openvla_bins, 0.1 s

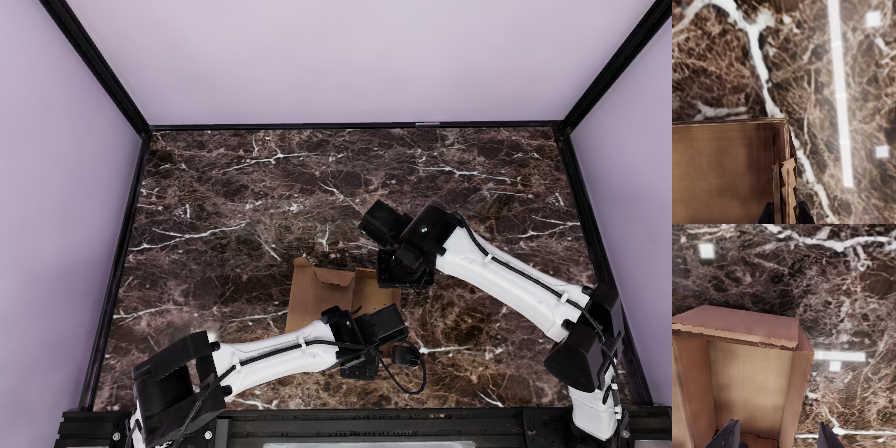R 123 113 820, -4 40 91, 100 5 3, 44. L 64 275 836, 24 44 87, -11 90 -43, 8. Camera 908, -1 -42 -91

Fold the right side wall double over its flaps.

129 130 130 127 129 127 124 128 128 128 128 128 128 12
